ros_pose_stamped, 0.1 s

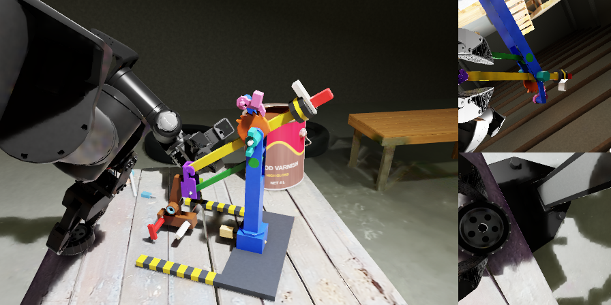R 208 14 16, -43 23 -87, 48 88 0, 78. L 500 39 180, 17 -90 40, -53 26 81, 34. Camera 424 -588 467, 16 90 -41, 99 -17 0
right_pose: {position: {x: 0.2076, y: 0.0141, z: 0.0162}, orientation: {x: -0.240, y: -0.937, z: -0.062, w: 0.247}}
right_gripper: {position: 0.0777}
left_pose: {position: {x: 0.4996, y: 0.0386, z: 0.1804}, orientation: {x: 0.542, y: -0.085, z: 0.279, w: 0.788}}
left_gripper: {position: 0.0339}

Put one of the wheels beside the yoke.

right_pose: {position: {x: 0.2080, y: 0.0138, z: 0.0569}, orientation: {x: -0.239, y: -0.937, z: -0.063, w: 0.247}}
right_gripper: {position: 0.0368}
left_pose: {position: {x: 0.4997, y: 0.0386, z: 0.1805}, orientation: {x: 0.542, y: -0.085, z: 0.279, w: 0.788}}
left_gripper: {position: 0.0344}
